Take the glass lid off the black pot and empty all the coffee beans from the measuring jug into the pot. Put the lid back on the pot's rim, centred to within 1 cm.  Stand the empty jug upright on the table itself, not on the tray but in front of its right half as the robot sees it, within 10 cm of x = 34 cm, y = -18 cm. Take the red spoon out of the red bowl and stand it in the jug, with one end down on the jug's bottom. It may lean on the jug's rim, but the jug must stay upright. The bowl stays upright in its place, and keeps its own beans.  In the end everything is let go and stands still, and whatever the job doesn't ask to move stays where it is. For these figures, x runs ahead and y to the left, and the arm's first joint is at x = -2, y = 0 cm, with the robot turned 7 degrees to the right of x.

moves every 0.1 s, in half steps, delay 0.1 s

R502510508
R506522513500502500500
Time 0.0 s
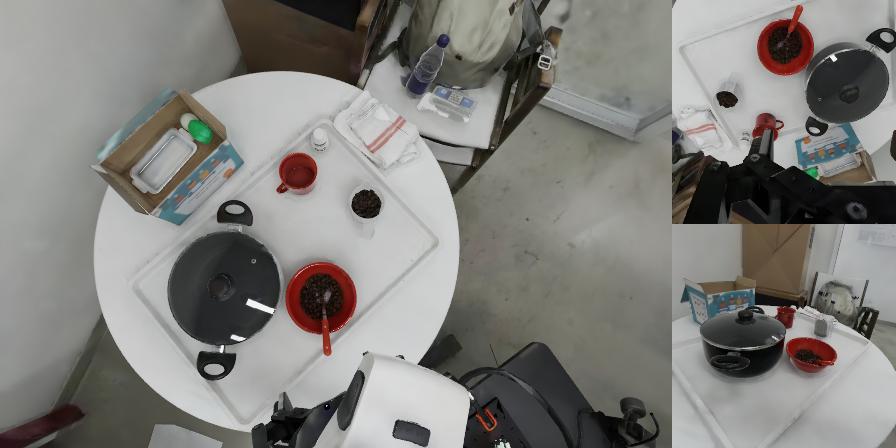C580 R497611232487597520409497458088e584548127

R514554534500506500500
R522582552499510498500
R532614574501516497500
R538634589500518496500
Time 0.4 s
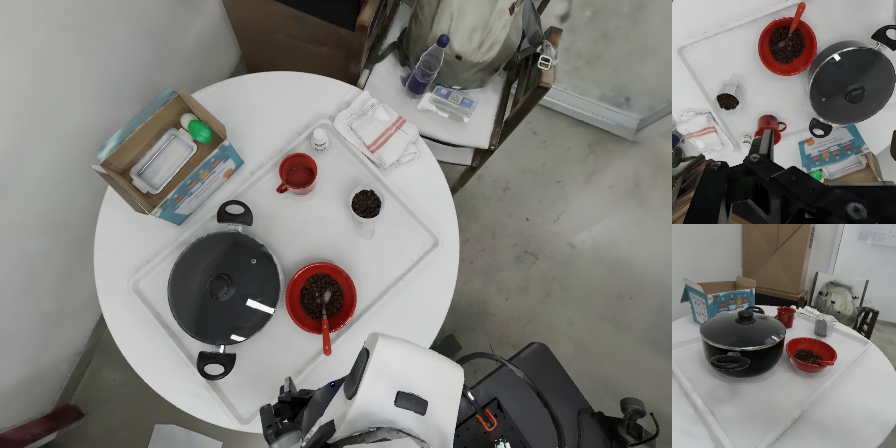C580 R498619236487597520408496460088e582548129

R542646596500520496500
R542650599500520496500
R540650600501520497500
R539650598501520497500
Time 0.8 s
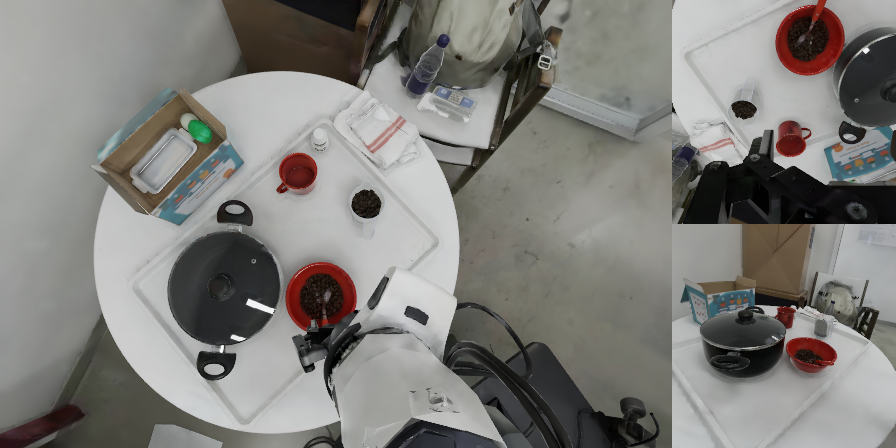C580 R504640249490597521405497469088e575546140

R537650599500520496500
R537650599500520496500
R537650602500520496500
R534650606501520497500
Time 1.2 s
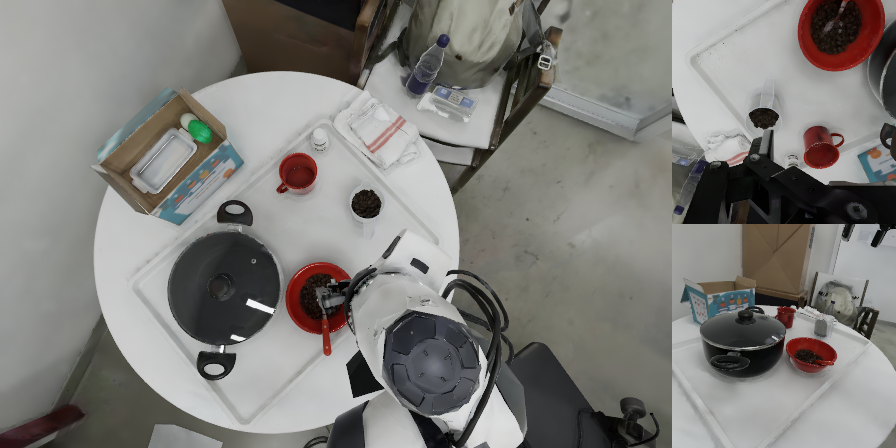C580 R510663262493597522402498478088e567546157

R532650609501520497500
R531650612501520497500
R527656610498520497500
R523660606499518498500
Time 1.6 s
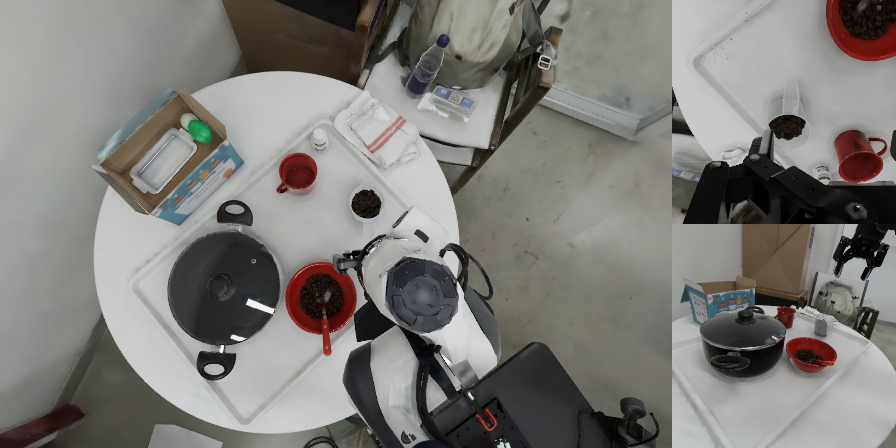C580 R516685275496597522401499487088e560552178

R513652593501512497500
R506644578501508497500
R499612559
R496580547
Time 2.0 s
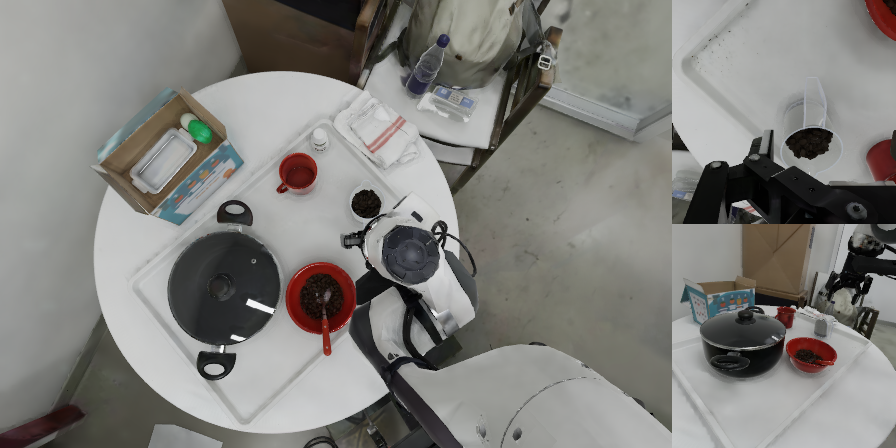C580 R519707285498598521400499493088e553564196

R493542535
R495514526
R496500521
R498494515
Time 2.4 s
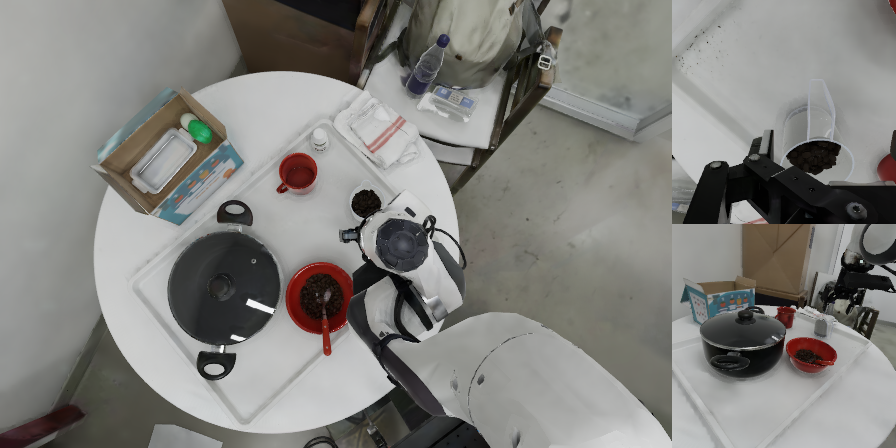C580 R519715288498598521400499494088e551570203

R500496512
R501498509
R502498508
R500500504
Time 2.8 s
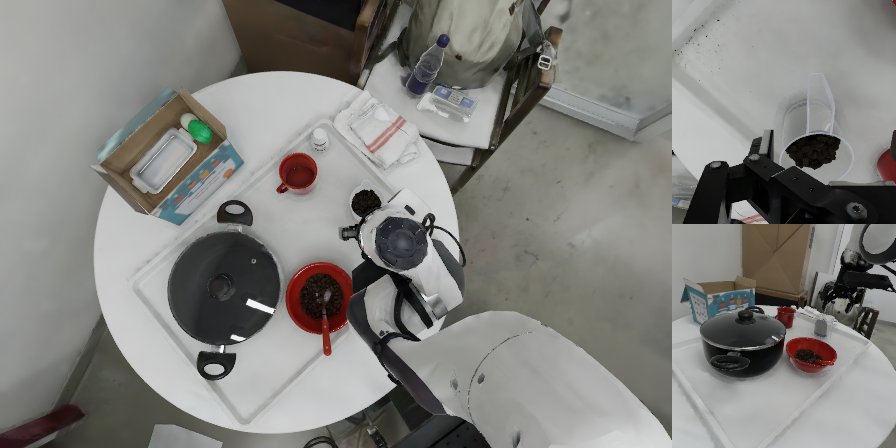C580 R519715289498598522400499494088e551571203

hold
hold
hold
hold
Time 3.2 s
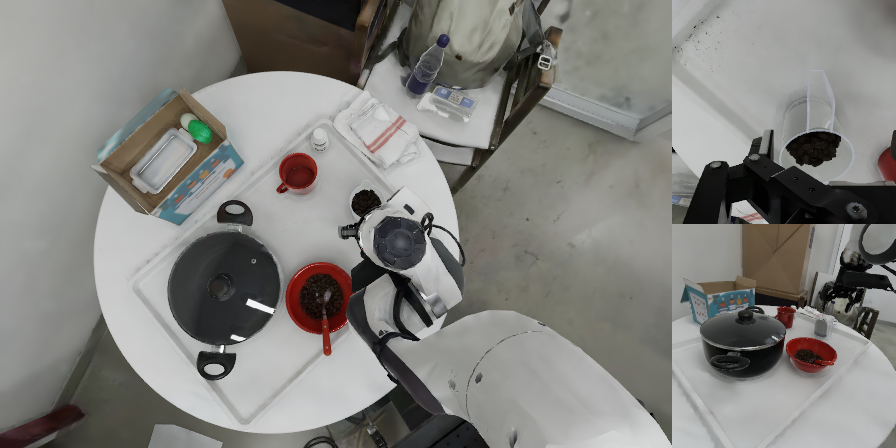C580 R518715290499597523400500494088e550571203

hold
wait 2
R500516500500500500479
R499532503500500500479
R498564508500500500465
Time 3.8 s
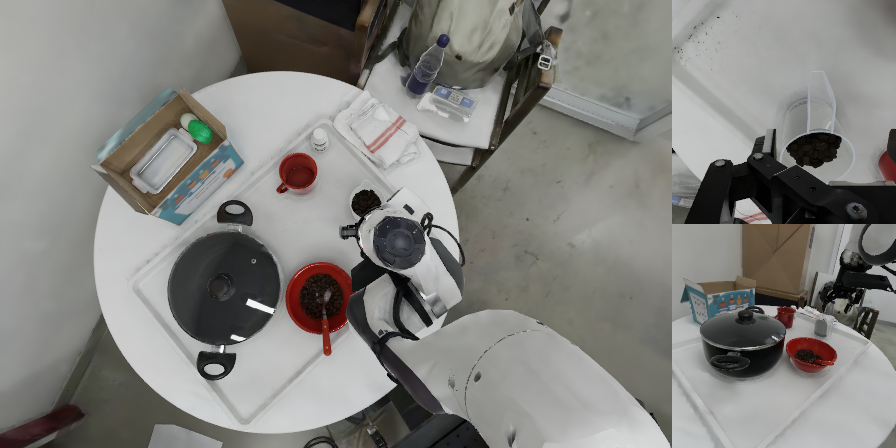C580 R519715290499597522400500494080e550572204

R495588515500498500475
R494588520503498501485
R491578524504498502494
R492548521
